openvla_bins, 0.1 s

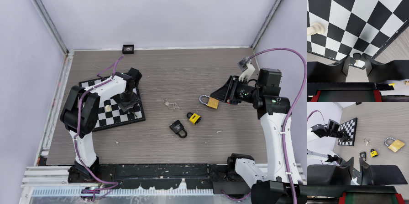R 240 -30 796, -63 -30 72, 75 2 66, 19. L -118 31 1039, -15 33 93, 76 -57 32, 45. Camera 953, -3 -49 -87

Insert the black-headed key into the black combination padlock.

128 128 128 128 128 128 56 128 128 128 128 128 128 129
